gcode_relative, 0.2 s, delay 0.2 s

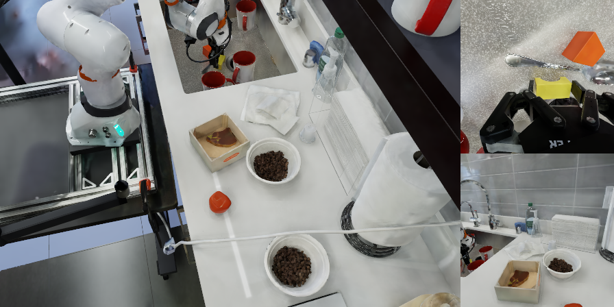R 399 374 -155, 6 8 -99, 50 86 10, 69. Camera 181 -791 942, 12 53 -84, 97 -22 0

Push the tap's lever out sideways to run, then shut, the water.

G91 G1 X-3.9 Y-5.5 Z43.6 A0.8 B-0.8 C0.0 S68.8
